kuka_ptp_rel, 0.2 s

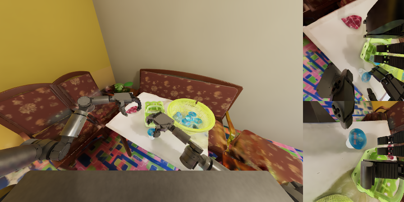R joints -96 93 -151 106 -52 -25 -134, 407 -23 119, -6 32 -94, -98 -19 -1, 87, tips -59 -45 148, -85 -143 146, -61 -163 144, -6 -90 64. L joints -126 -73 -80 77 -89 -67 -121, 501 147 204, -30 -6 -95, 75 -64 -19, 80, tips -58 68 138, -74 155 130, -55 186 129, -11 105 32. Torso joints 33. Base. Camera 55 -2 664, 78 0 -63, 0 -100 1

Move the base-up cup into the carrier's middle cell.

R: PTP_REL {A1 0.79, A2 -0.63, A3 -1.17, A4 2.48, A5 2.61, A6 -2.76, A7 -2.55}
R: GRIP(90.0)
L: GRIP(82.6)
